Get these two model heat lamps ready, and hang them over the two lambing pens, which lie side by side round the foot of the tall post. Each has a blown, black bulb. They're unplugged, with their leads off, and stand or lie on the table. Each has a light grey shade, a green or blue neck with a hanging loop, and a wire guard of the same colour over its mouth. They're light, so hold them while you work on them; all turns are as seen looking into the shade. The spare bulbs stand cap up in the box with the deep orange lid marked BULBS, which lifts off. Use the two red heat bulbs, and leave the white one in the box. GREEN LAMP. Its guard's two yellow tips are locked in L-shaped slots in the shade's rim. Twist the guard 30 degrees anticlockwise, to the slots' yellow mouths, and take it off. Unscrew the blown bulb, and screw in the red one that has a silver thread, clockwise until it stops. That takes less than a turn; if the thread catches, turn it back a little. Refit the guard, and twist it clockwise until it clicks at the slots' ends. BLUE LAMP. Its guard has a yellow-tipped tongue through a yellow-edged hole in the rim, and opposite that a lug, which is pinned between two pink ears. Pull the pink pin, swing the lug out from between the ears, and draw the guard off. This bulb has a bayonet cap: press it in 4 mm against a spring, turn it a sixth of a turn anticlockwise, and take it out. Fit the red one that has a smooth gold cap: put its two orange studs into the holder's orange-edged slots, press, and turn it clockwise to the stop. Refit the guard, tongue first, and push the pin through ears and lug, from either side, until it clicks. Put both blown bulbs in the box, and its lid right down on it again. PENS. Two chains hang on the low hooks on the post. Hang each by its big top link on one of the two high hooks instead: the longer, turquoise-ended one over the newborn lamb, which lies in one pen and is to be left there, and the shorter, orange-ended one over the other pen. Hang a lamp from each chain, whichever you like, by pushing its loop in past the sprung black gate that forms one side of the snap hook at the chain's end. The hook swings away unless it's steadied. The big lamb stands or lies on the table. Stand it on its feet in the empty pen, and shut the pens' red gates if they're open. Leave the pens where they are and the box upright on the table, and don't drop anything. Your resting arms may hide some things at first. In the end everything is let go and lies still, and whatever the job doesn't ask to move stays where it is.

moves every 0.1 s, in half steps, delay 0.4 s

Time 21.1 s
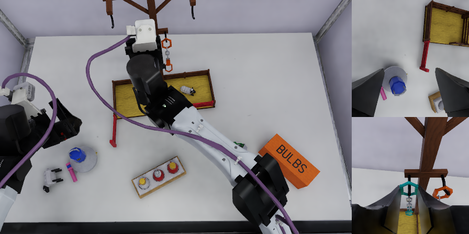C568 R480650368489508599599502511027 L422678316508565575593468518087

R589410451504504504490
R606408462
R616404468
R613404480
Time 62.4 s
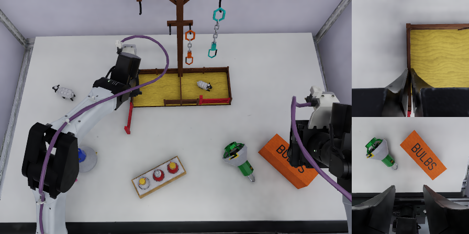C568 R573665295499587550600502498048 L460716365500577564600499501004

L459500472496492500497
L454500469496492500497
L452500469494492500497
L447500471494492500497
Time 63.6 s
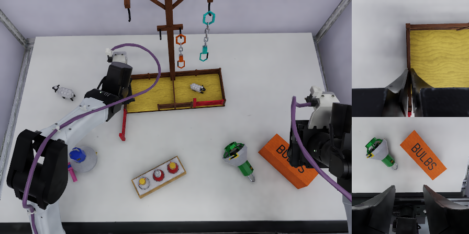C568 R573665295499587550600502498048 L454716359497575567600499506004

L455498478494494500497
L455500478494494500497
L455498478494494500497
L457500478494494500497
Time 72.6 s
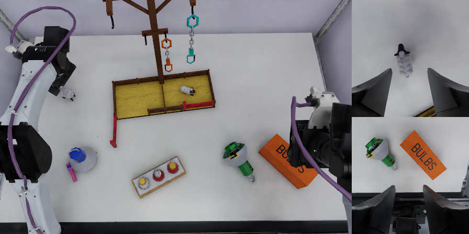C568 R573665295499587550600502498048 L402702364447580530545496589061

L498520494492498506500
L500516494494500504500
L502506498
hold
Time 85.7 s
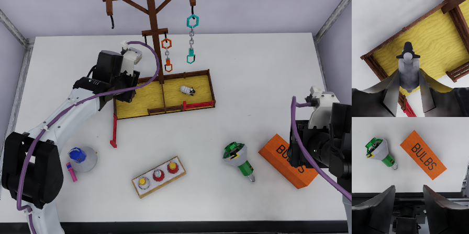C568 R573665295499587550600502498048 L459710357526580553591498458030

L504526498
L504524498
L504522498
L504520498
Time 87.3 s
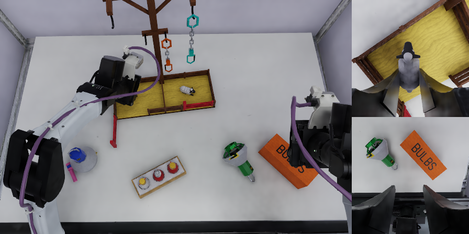C568 R573665295499587550600502498048 L459714356527580554591498458030

L500498500500500500527
hold
hold
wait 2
L500466498
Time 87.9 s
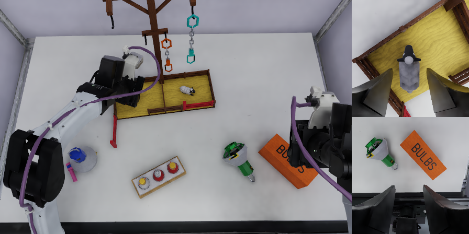C568 R573665295499587550600502498048 L459714357527580554591498458058

L500430498
L492396492498502502500
L488362491500504502500
L472352460498514506478
L458354428493522510478
L449384405489530513463
L445412401487534511477
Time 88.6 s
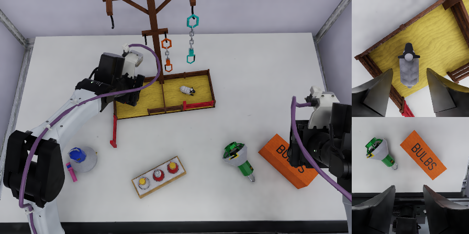C568 R573665295499587550600502498048 L459710356526582552591498458058

L449440407487534511484
L451478405485534509484
L453508399481536509485
L455522401482534507492
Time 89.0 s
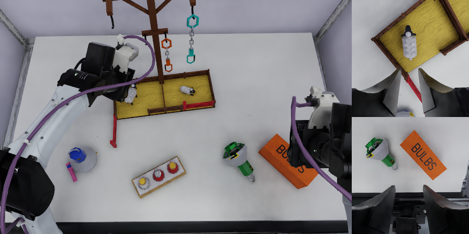C568 R573665295499587550600502498048 L455693349526584548587501451023

L459530414486532503500
L466530428492530502500
L473528440496528500500
L482518459500524496500
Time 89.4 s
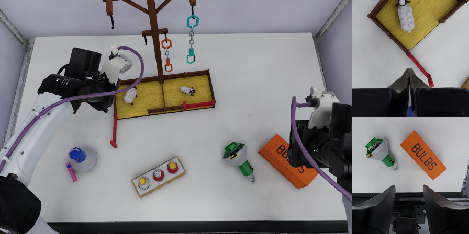C568 R573665295499587550600502498048 L448691336528588538580501440000

L491512477504518494500
L495508488506514494500
L496506494506512494500
L498502496506510494500
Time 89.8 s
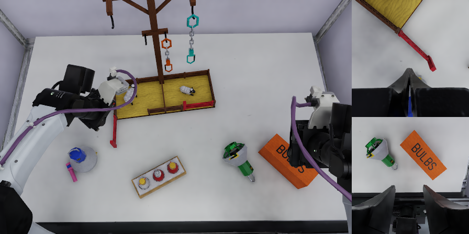C568 R573665295499587550600502498048 L442699325528592527572498431000

L498500496506508494500
L498498496506508494500
L496500494504506494500
L496498494504506494500
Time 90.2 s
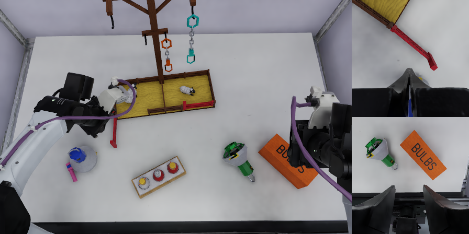C568 R573665295499587550600502498048 L441704322529592524569497428000

L496494496504506492500
L498488498504506492500
L500484500504506492500
L502482498504504494500
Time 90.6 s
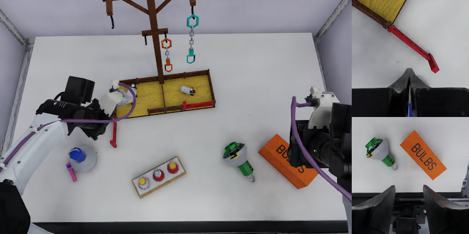C568 R573665295499587550600502498048 L440707321529593524568498426000

L502482498504504494500
L500482496504504494500
L500484496502504494500
L500490496
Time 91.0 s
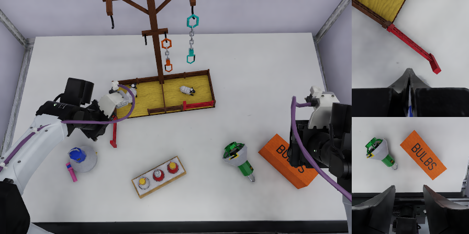C568 R573665295499587550600502498048 L440708321530592524567497426000

L500498496
L500502496
L500502496
L498502496
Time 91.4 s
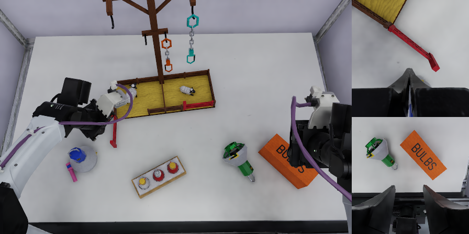C568 R573665295499587550600502498048 L440706321532591526566498425000

L498502496
hold
hold
hold
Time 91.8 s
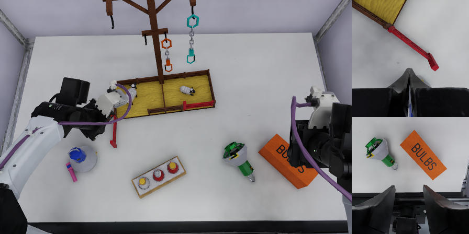C568 R573665295499587550600502498048 L440705321534591526566497425000

hold
hold
hold
L506530500
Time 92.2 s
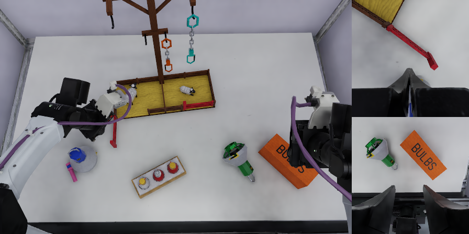C568 R573665295499587550600502498048 L440705321534591525566496425000

L510558497502500502500
L520580495
L530588498
L551562511
L567538516506494500500
L575514524512476497500
L577506528515458491500
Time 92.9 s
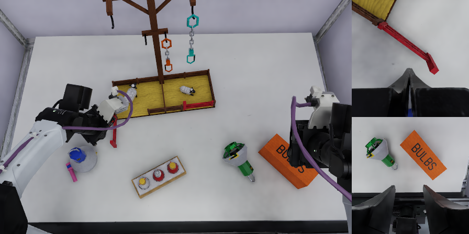C568 R573665295499587550600502498048 L441712318533591523565496424000

L572506538519442487500
L568508544521432485500
L561506557525428485500
L556504569527426485500
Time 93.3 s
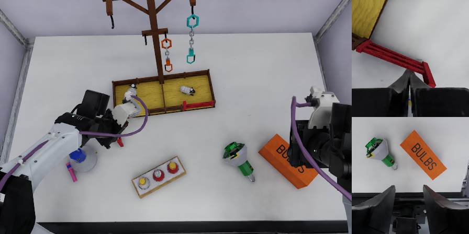C568 R573665295499587550600502498048 L450717318533591526566497425000

L546506579527428487500
L539502586527430489500
L529490600523448491500
L522482607520464493500
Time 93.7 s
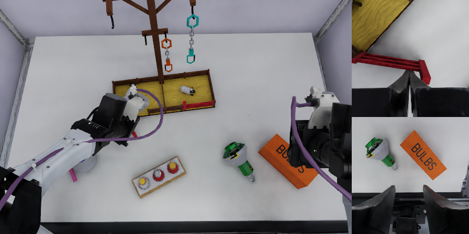C568 R573665295499587550600502498048 L460717322529586541583498444000

L513480587518476495500
L505486556514484497500
L498494532510488499500
L499494526508490500500
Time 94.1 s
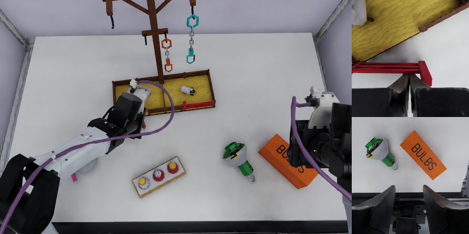C568 R573665295499587550600502498048 L466720330519583552594499467000

L499494526510490501500
L499494526510490501500
L499496524508492500500
L501494520506494500500
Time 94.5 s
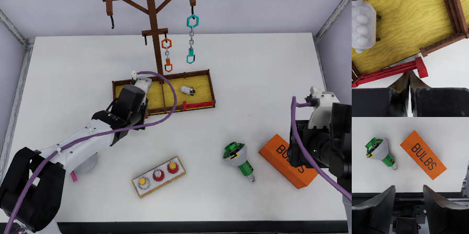C568 R573665295499587550600502498048 L468718336519581555596498471000

L501494514
L502496506
L502496502
L502496502
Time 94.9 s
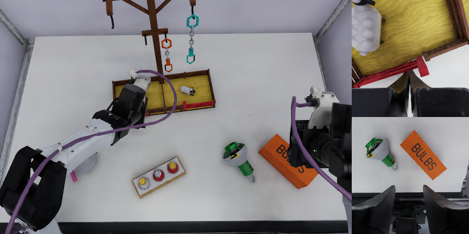C568 R573665295499587550600502498048 L467718338516580558597499475000

L502496502
L502496502
L502496502
L502496502
L502498502
L502498502
L502498502
L502498502
L502498502
L502498502
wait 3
L508462470504502500500
L515428439
L529388451524498503514
L542362462538496504509
L543370486546490508525
L538388504547482511515
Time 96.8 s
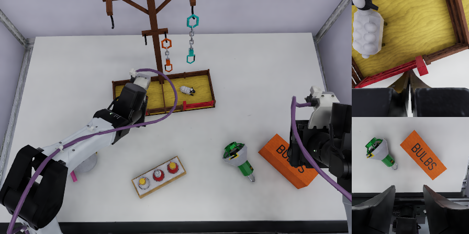C568 R573665295499587550600502498048 L468717339515579559597500476000

L535390520548476509521
L538372532554474503510
L542364536554472499518
L540372536552470497512
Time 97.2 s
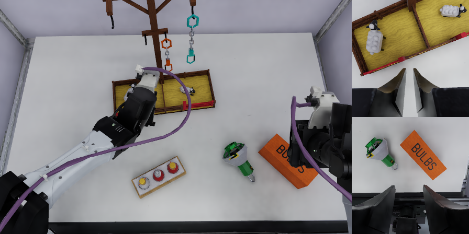C568 R573665295499587550600502498048 L477696337515563576597505476019

L542384536546468496509
L542396534540468496500
L527420558530470498500
L510442583522474499500
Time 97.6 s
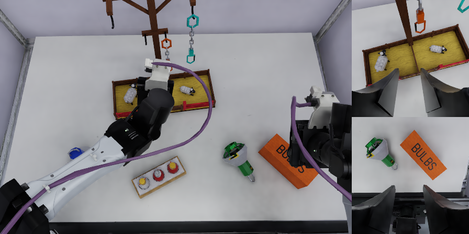C568 R573665295499587550600502498048 L487675343507537593599507490041

L497480564510484505500
L486512539497492510500
L485530511491498514500
L496526500491502512500
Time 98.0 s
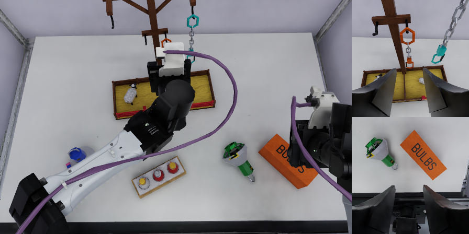C568 R573665295499587550600502498048 L496655351494513599600499506046

L500526498491504512500
L500526498491504512500
L500526498491504512500
L502526498491504510500
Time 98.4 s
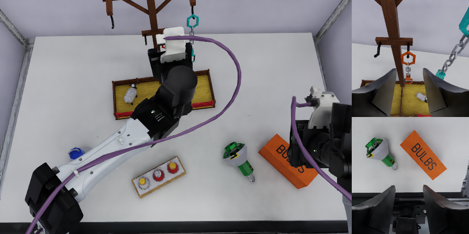C568 R573665295499587550600502498048 L495652358487508599599496513046

L502524498492504508500
L502520500494504506500
L502516500496502504500
L500512500
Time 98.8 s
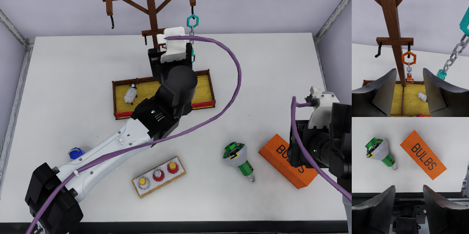C568 R573665295499587550600502498048 L495652358487508599599498513046

L500510500
L498508500
L500506502
L500502502
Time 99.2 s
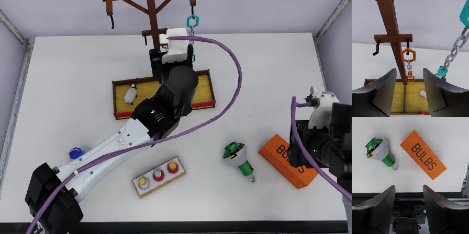C568 R573665295499587550600502498048 L495654358489510599599501511046

hold
hold
L498496500
L498496500
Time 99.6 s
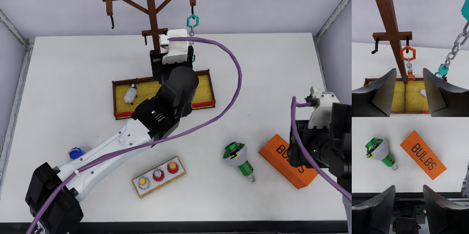C568 R573665295499587550600502498048 L495655357489511599599502511046

L498496500
L498496500
L498496500
L498496500
L500496500
L500494500
L500494500
L497496514
L495496526502502498500
L494498536
L500496530
L507490526504504496500
L511482521506506496500
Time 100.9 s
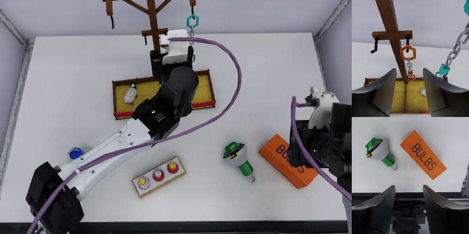C568 R573665295499587550600502498048 L495656358488511599599502511046

L511478521506504494500
L507476524506504496500
L507478524506504496500
L505482524506504496500
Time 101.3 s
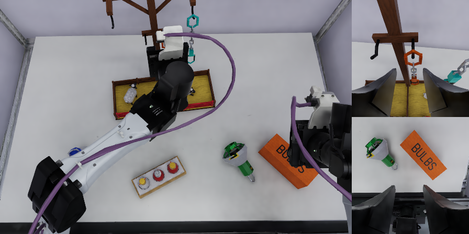C568 R573665295499587550600502498048 L492659362488512598599503512046

L507482518506504496500
L509480513504504496500
L512478509504504498500
L512476507504504496500
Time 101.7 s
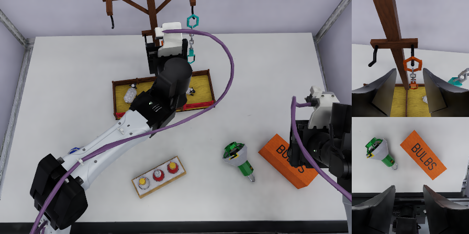C568 R573665295499587550600502498048 L492658365488511599599502512046

L512480505
L510484505
L508488504
L506494502
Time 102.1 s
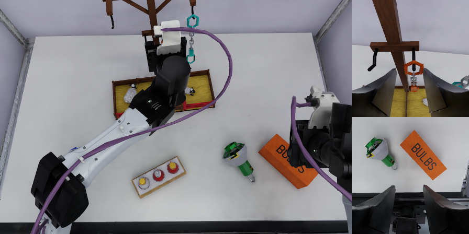C568 R573665295499587550600502498048 L492658366488510599599501512046

hold
hold
hold
hold
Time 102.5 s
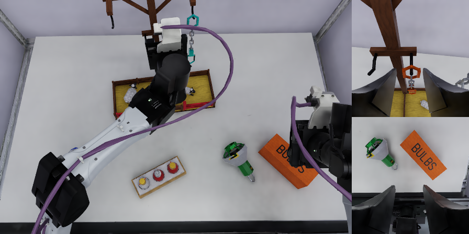C568 R573665295499587550600502498048 L493656367489509599599499511046

hold
hold
L500500498500500502460
L498500498500500502460
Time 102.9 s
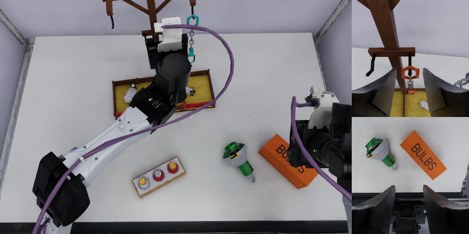C568 R573665295499587550600502498048 L493656367489509599599499511046

L498500498500500502467
L498500498500498500474
L498500498500498500474
L498500498500498500474
hold
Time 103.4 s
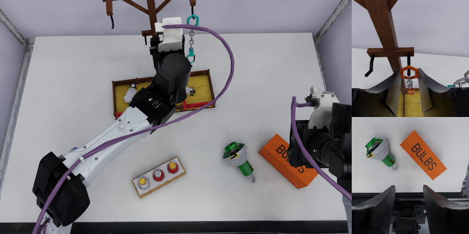C568 R573665295499587550600502498048 L493656367490509599600500510027

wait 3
L502480496
L504460492
L506456472
L509460452
L500468428
L487454409
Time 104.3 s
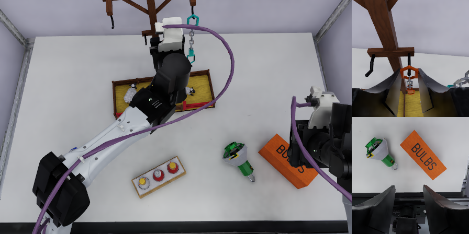C568 R573665295499587550600502498048 L493655367490509599599501510027

L478444417502504496490
L450414429506502492490
L421398440507500490490
L401394445504498492490
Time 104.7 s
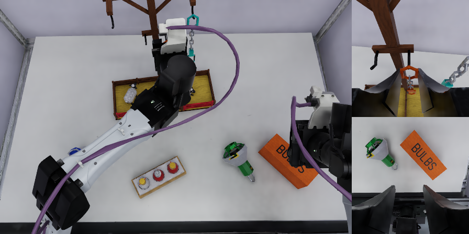C568 R573665295499587550600502498048 L494654362488511599599504512027

L389386450504498494490
L388388462
L395404470
L426442490496506502490
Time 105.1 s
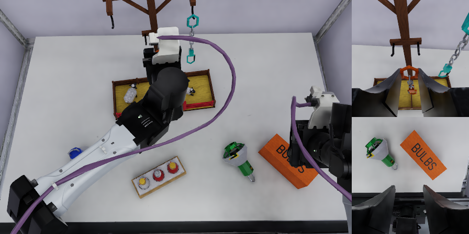C568 R573665295499587550600502498048 L489644351490510599599503510027

L458466504496508504490
L481478511498510502490
L491480510498510500490
L493478512500508498490
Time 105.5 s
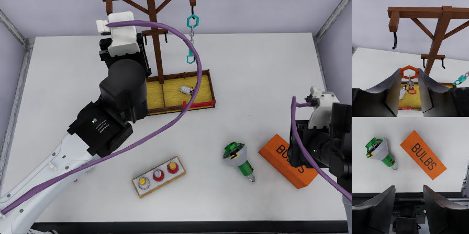C568 R573665295499587550600502498048 L471627346485507599599499515027

L491476514502508498490
L493482516502506498490
L495488518500506500490
L499488514502506500490
